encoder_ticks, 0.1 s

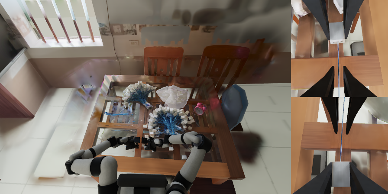R joints 59 164 59 -122 82 -3 -17, 359 2 20, 0 64 -77, 100 0 0, 24. L joints -29 58 -57 -109 12 8 -46, 361 68 22, -5 -68 -73, -100 7 0, 13. Camera -129 -20 1218, 65 2 -76, 3 -100 -1
2718,3918,2715,662,2986,2008,1857,24,1717,2707,1398,808,2179,2135,1520,13

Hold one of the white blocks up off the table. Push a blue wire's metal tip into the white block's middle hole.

2718,3918,2715,662,2986,2008,1857,0,1710,2715,1396,801,2181,2148,1522,14
